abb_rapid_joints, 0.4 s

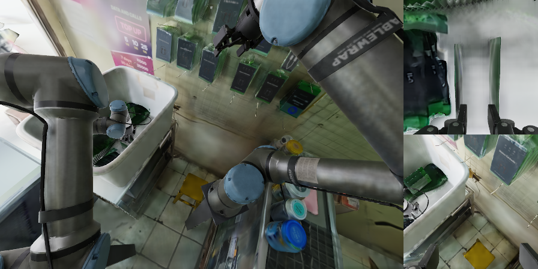R joints -72 -54 -110 -79 84 15, 370 -353 435, 48 3 -88, 2 -100 -2, 88. L joints -102 -150 -97 -25 89 305, 574 46 -241, -1 0 -100, 68 -73 0, 26. Camera -59 -40 663, 49 -36 -80, -37 -91 19
T_ROB_R: MoveAbsJ [-71.7,-53.9,-110.1,-79.4,84.1,15.4], vmax, fine, tool0;
T_ROB_R: g_MoveTo 87.6;
T_ROB_L: MoveAbsJ [-101.8,-149.6,-97.1,-25.3,89.2,305.0], vmax, fine, tool0;
T_ROB_L: g_MoveTo 26.1;

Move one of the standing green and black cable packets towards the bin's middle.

T_ROB_L: MoveAbsJ [-101.2,-148.9,-99.3,-23.8,89.3,306.0], vmax, fine, tool0;
T_ROB_L: g_MoveTo 26.5;
